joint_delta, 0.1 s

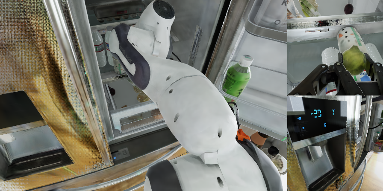R joints -13 21 10 -81 17 133 -16, 800 -21 322, 54 21 -82, -10 98 18, 38. Camera 132 108 817, 64 -20 -74, -28 -96 1

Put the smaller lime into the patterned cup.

R493544530563514524379462
